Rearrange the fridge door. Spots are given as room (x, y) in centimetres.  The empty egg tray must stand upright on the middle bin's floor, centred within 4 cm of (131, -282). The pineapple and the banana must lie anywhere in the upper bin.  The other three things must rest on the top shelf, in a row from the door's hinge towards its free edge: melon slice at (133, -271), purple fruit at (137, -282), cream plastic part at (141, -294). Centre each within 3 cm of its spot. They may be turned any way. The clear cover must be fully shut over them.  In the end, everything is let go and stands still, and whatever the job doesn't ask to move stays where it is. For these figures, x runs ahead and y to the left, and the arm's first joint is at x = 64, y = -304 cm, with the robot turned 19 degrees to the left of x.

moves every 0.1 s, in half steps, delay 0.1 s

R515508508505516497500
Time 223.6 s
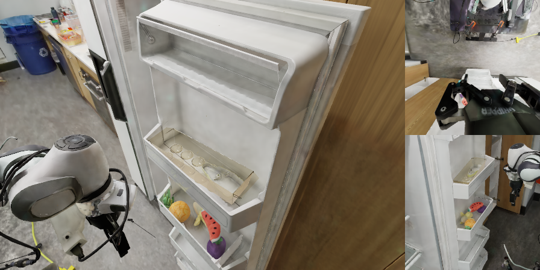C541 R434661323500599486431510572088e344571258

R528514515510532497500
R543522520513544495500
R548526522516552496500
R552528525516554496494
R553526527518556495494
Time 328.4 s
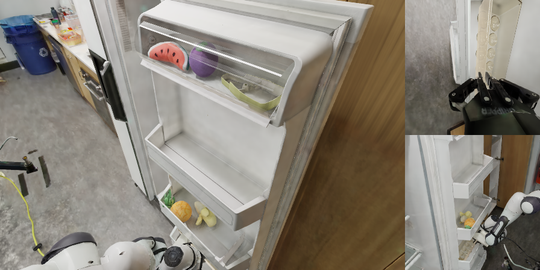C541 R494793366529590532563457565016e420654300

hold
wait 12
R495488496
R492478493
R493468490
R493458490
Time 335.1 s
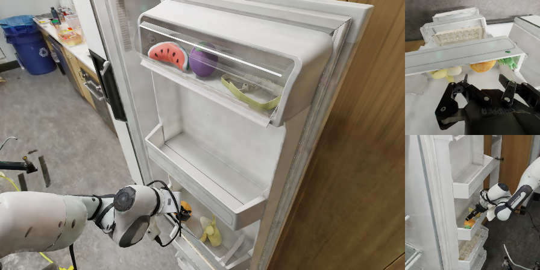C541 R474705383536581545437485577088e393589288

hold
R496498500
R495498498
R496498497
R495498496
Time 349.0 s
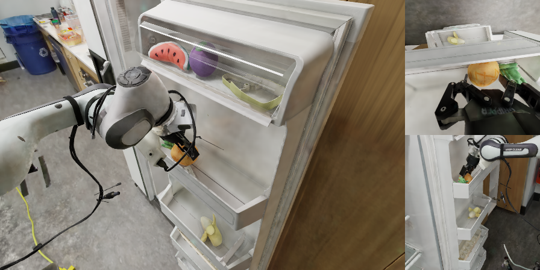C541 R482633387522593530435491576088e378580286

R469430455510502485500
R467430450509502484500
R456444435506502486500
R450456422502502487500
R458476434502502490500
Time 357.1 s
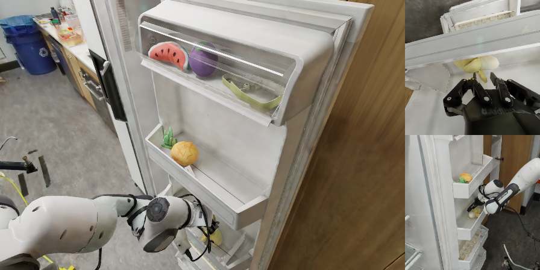C541 R504713371546582535444495583046e402599294

R509512509496500502460
R509512509496500502460
R507514510496500502466
R501516511496500502474
R498520510497500504479
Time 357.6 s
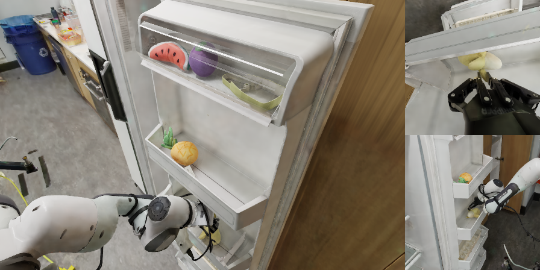C541 R505712371546581535444496583020e402600294

R498520508497500504482
R497518506499500503482
R496518505499500503482
R496518505
R495518503
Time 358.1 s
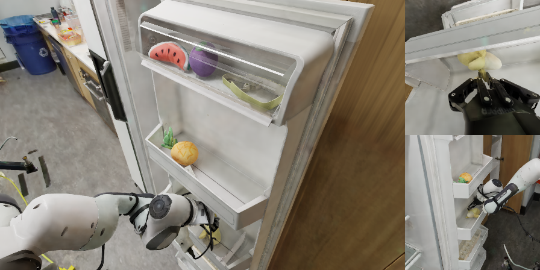C541 R506713372546582534444497583018e402600295

R495516503
R495516503
R495516503
R495516503
R493516504
R493516504
R491506500503500501490
R487496498504500500490
R486478494511500492490
R482460491518500486490
R477438487524500481490
R475422479525500478490
R476430476517498482484
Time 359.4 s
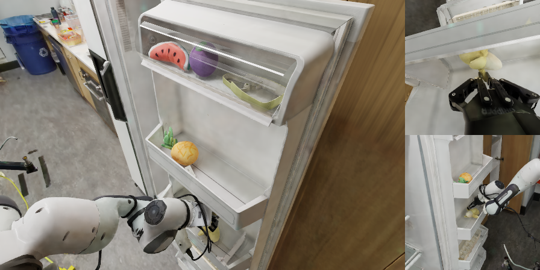C541 R506710373551576540445493583015e403600293

R479446477509498486486
R481460481502496492489
R485466485501496493492
R486468487501496493500
R490468485501496493500
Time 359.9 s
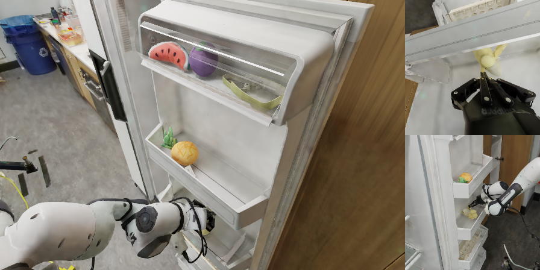C541 R504706372554572544445490583003e402598290

R492472484499496494500
R494480485
R495490491
hold
R499502503
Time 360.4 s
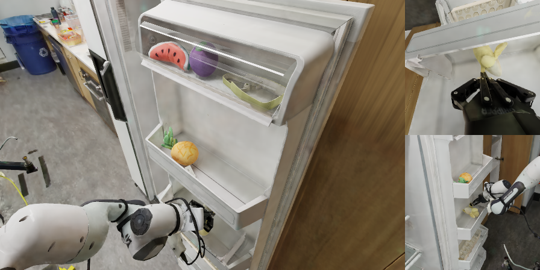C541 R503702369555571544443492582003e401595288

R503504505
R505504504
R506502503
R506502503
R506502503
R506502503
R506502503
R506502503
R503480501505502493497
R499458498510504485497
R493434495510504481497
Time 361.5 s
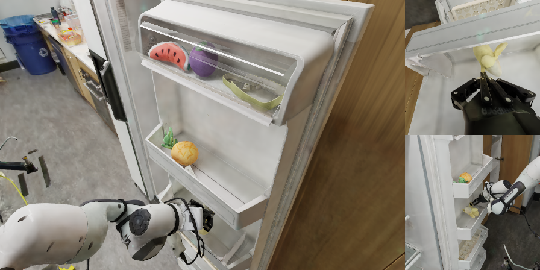C541 R503700370557569545443493582003e400594287

R484420491509506482497
R468404478503504485497
R457390466501504488497
R440390446495506491497
R424396429494506492497
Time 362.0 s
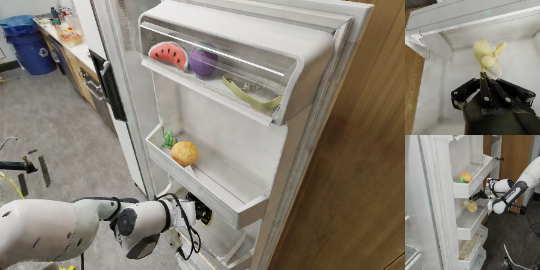C541 R503685370565559549443495582003e395590286

R411404418492506493497
R402410414490504494497
R399408407489504497497
R398402405490502498497
R398394405488502502497
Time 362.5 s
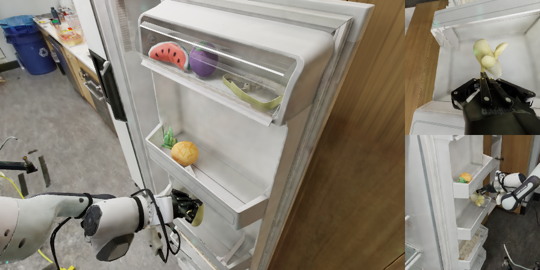C541 R492667361569555546443502582003e377578279

R399386404485502506497
R406378407485500510497
R413372413484500513497
R429366422487498514497
R443364435487496514497
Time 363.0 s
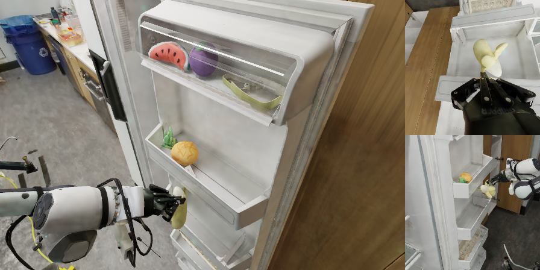C541 R480644348568560542443508581003e351571265

R464362453490494515497
R482358471492492515497
R505362493494492514497
R523370508496492514497
R549388533498492513497
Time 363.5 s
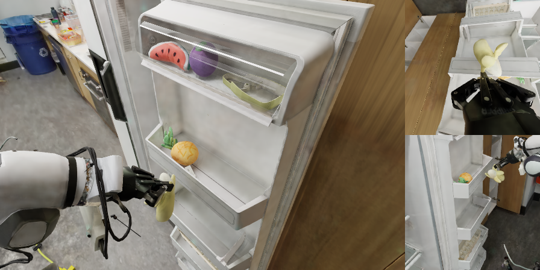C541 R476616341564566540440510579003e337571256

R571402553498492510497
R585430566498494510497
R589450570500494509497
R588464571500494509497
R566476556500494509497
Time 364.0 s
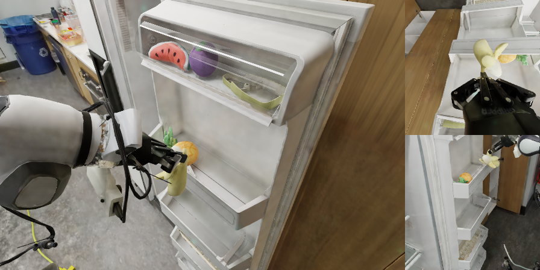C541 R487599348561567541438509578003e347570261

R564482557502494508497
R565486558504494507497
R569488563504494507497
R572510564505492509497
R572530564506492508497
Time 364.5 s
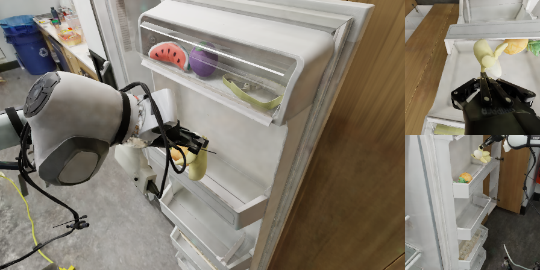C541 R499596356560568542436509577003e361572268

R567542558506492508497
R554558546505492509497
R545568537505492509497
R533558528506492506497
R523556517504494507497
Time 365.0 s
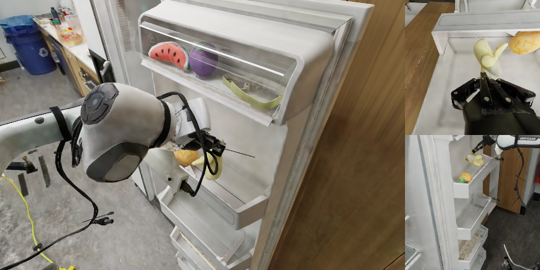C541 R510607363555570545433505574003e372575275

R516552509502494508497
R510546506500494509497
R507534505502496508497
R505530504500496509497
R502526504500496509497
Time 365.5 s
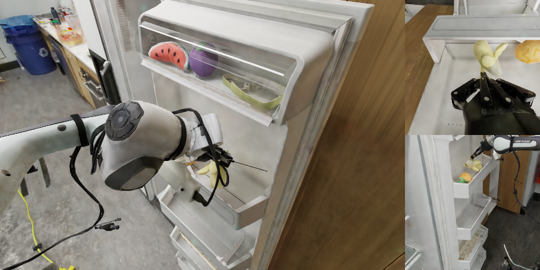C541 R513616364552573545431504573003e376577277

R500524504501496511497
R498522505499494512497
R498518505499494512497
R498516505499494512497
R498518505499496512497
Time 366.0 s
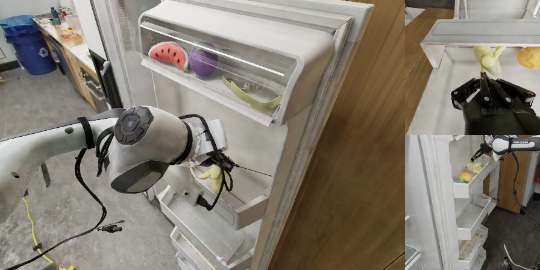C541 R513621363549575544430504572003e378578278

R498516505499496512497
R497512506500496509497
R497506506502496508497
R497502506502496508527
R495500507504496507527
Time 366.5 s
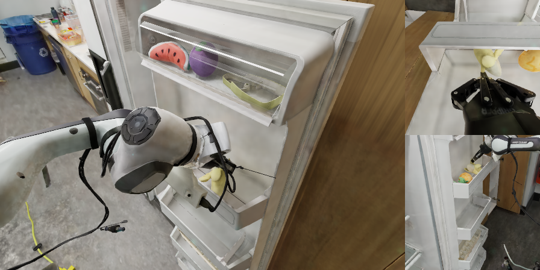C541 R514623363547577543430504571003e379578279

R495500507504498507526
R495500507503498505517
R497500506503498505508
R498500505
hold
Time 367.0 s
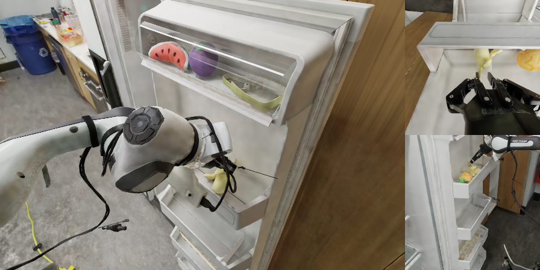C541 R513623363545578544429501570031e380579279

hold
hold
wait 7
R485480485
R472460472
R448450457496506502500
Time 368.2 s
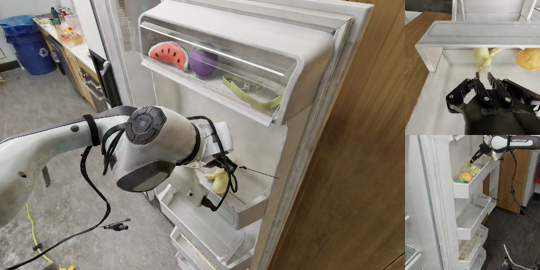C541 R513622363544578545429500570031e379578278

R426448446495510503500
R423462448495514503500
R413482442493518504500
R404500438494522506500
R402510434494524506500
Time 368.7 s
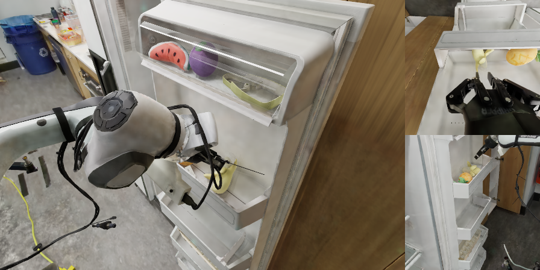C541 R505613358545578542432500573031e371575274

R399524433497524506500
R396534433497524504500
R406540441499522503500
R411552447500524500500
R415562455502524499500
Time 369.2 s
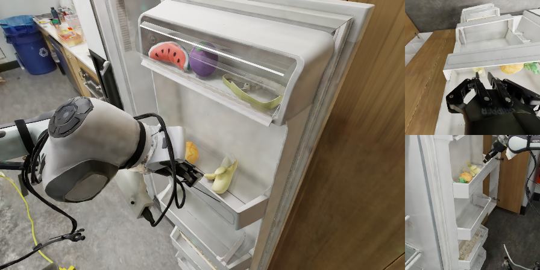C541 R491616348546581536441498580031e358571266

R422566460504522498500
R426572462505522497500
R430576462505524497500
R429582460505524497500
R444562466504520495500
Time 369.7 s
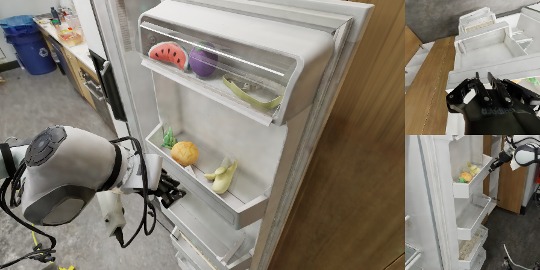C541 R479628344547582534450493586031e348570261

R444564466504520495500
R444566466506520494500
R439576467508522494500
R447564469506518494500
R446566470508518494495
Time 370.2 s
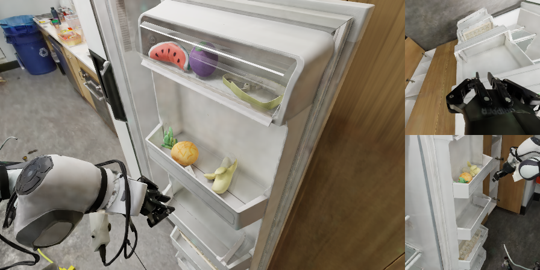C541 R471641341549581533459488591031e342571259

R447570469511520494495
R443578469513522495500
R449564473509518495500
R451568476512518496500
R454570477514518497500
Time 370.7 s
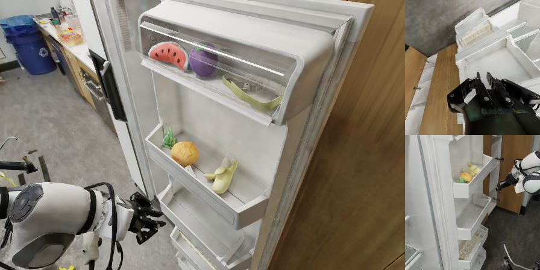C541 R465655338551579533468482593025e339571258

R452582478517520498500
R458568481514516497500
R464574487515516499500
R470580495517516498500
R473592501518516500500
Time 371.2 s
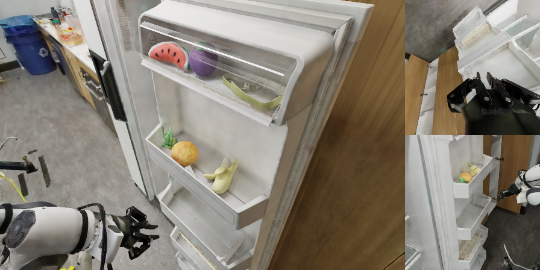C541 R459667335554577534477475594025e340571259

R476580501514514501500
R485582506514514504500
R494584510514514506500
R498592513516516505500
R498578513514512504500
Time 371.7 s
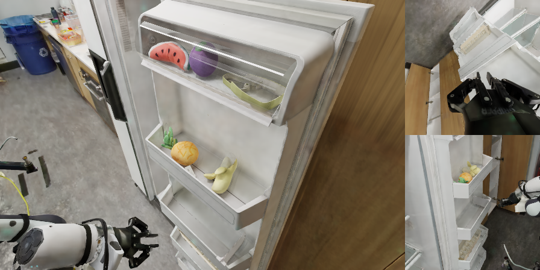C541 R457682336555576536486467593025e351571264

R500582518511512508495
R506582524510512511495
R512584532511514512500
R513568529510510511500
R515572533510512511500
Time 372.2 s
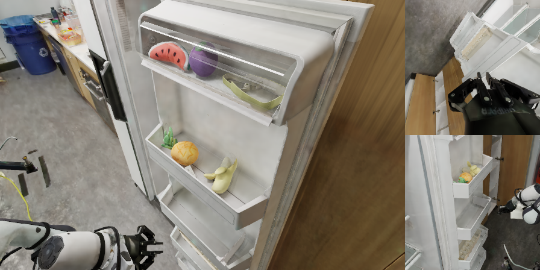C541 R459698337552578534496462592020e366573273

R518576534510512515500
R519584535511514517500
R517570532509512513500
R514574531510512515500
R512578536512514514500
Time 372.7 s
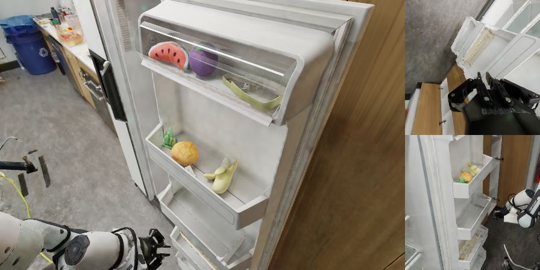C541 R463711341547582532508460592020e378579283

R512586539514516518500
R509572534512512514500
R509576534514512513500
R509578534515514515500
R508586536516516517500
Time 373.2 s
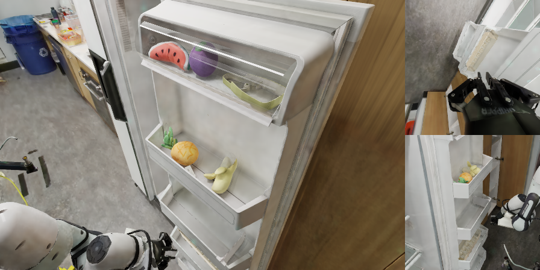C541 R466726344542586530519459589020e390587289

R506568533514514513500
R507572535514514513500
R507576535515514512500
R508584536516516514500
R505568531515514512500
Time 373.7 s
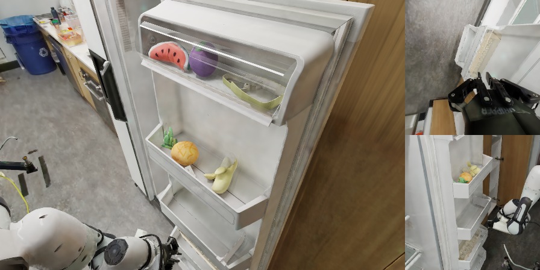C541 R468741347537588529531459586020e400597293

R509572534515514512500
R510574536517516511500
R512580539517516511500
R514586544519518510500
R522586550521518509500
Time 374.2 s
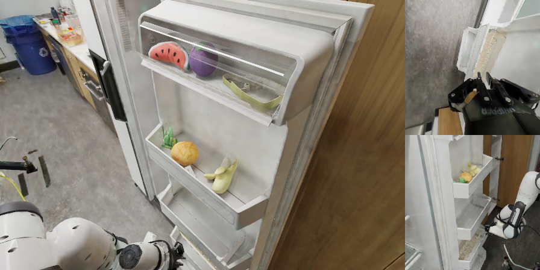C541 R471756349532590530541458581020e410610295

R522570550520516508500
R528564558522516504500
R536558567523518501500
R536552569523518501500
R538546572524520499500
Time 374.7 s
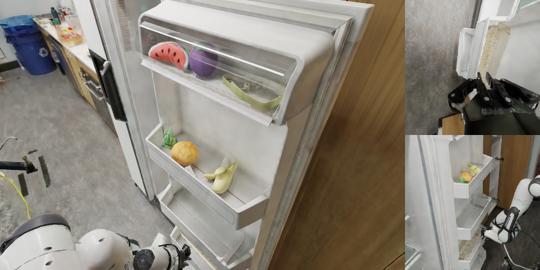C541 R476770355531589533549455575020e417625297

R536540569523520497500
R532532565522518495500
R525522557520516494500
R519516553520516494500
R515508549518514495500
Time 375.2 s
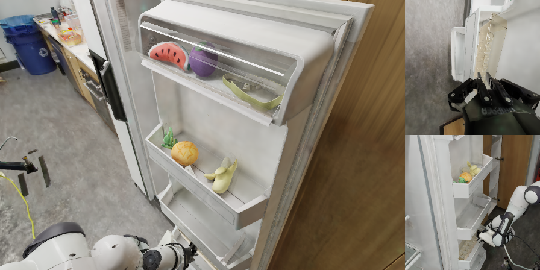C541 R482779363535586537554449567020e420638299

R512504544516512496500
R510500540513512495500
R509498538513512495500
R506498537513512495500
R505498536513510495500
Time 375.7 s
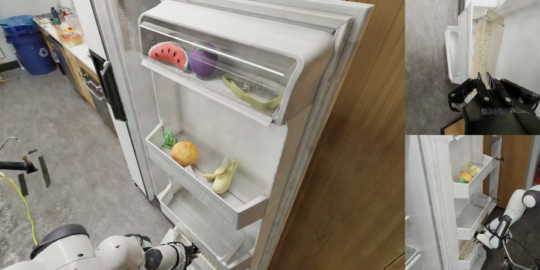C541 R485781367538584539555445563020e420644301

R504496529512510498500
R503494523511508499500
R501490520511508499500
R498488517511506499500
R496488518509506500500
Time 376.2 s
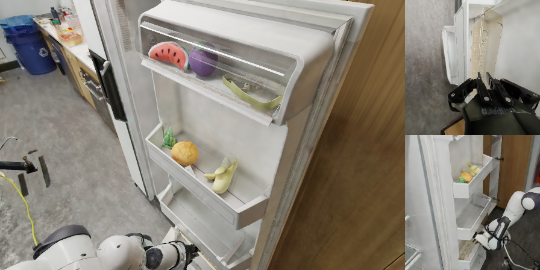C541 R486783369540583540556444561020e419647302

R495488516509506500500
R494490514508504498500
R496492509506504499500
R497496504
hold
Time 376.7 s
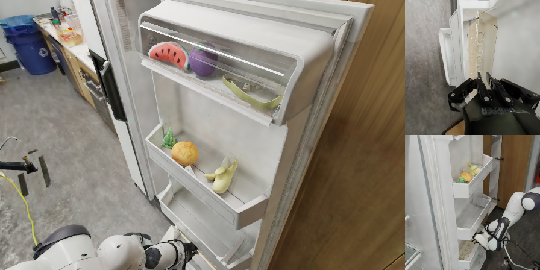C541 R486781372542581542557441557020e419647302

hold
hold
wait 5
R500518496490498507500
R502534492485498515500
R505534493485500515500
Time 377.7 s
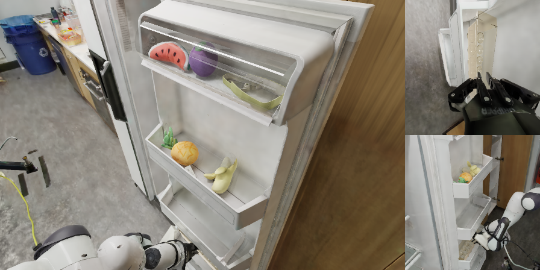C541 R486782371541582541558442557020e419647302

R513534495482500514500
R513534500481500512500
R514534504483500511500
R514530509485500510500
R512528510487502509500
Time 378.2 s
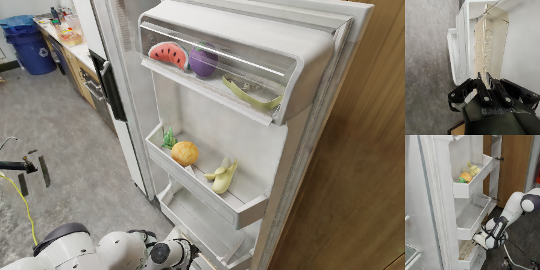C541 R486787370533588534562452562020e418648304

R514528509489502508500
R514526509491502505500
R515526510495502503500
R514524509
R513522507
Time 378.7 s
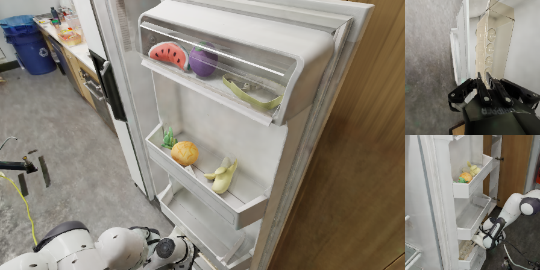C541 R487791371530590531564457564020e416650307

R512516505
R509512504
R509508504496502500480
R506506503496502500480
R505506504496502502482
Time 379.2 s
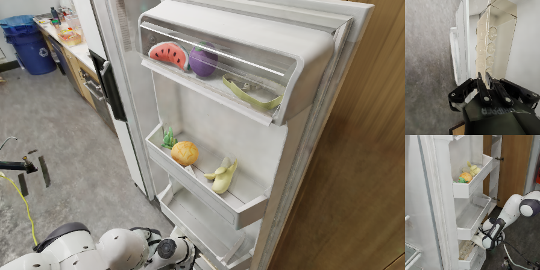C541 R488792371530590530564457564013e416652307

R502504504498500501492
R501504502498500501495
R501504497
R503504496
R501504497
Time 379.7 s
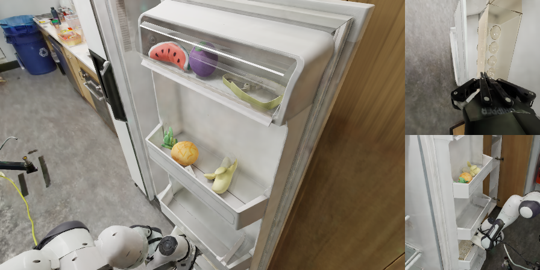C541 R488793372530591529565458564004e415652309

R501504497
R501502497
R500502496
R500502496
R500502496
R500502496
R501502497
R501502497
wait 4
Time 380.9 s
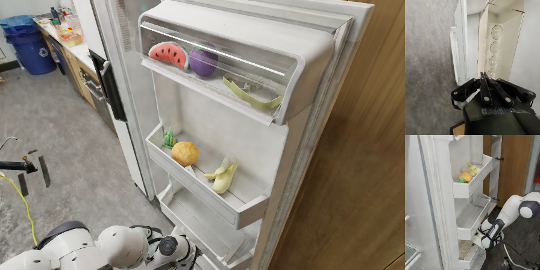C541 R489793372530591529565459564004e415652309

hold
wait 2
R497492499504500498497
R496484497507498496497
R495472496510498493497
R494462494513498491497
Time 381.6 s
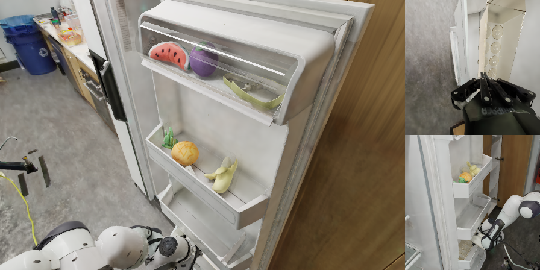C541 R489793371530591529565458564003e415653308

R494448492515494490497
R492436493517492489497
R485422490518488491497
R480410483518484491497
R471396475517480493497
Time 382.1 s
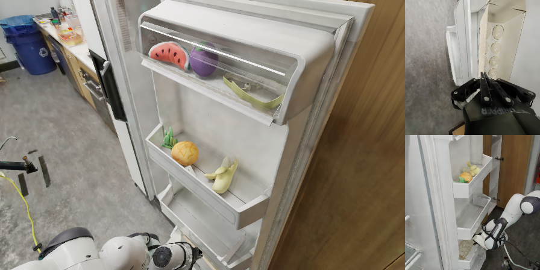C541 R488791368535586536563450559003e419652302

R462384466516478496497
R454374461512478498497
R447366460509476500497
R437362459504478500497
R428362454500480500497
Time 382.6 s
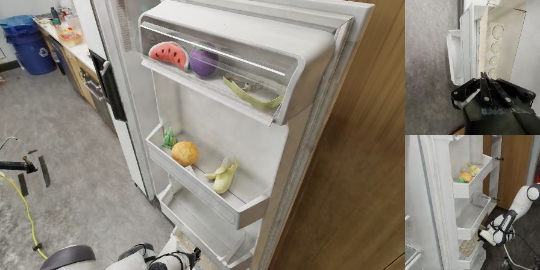C541 R485779360532583545559445560003e426642286

R421362449494486501497
R415362443488492502497
R428386459489494501497
R423380448487502500497
R417374438482508500497
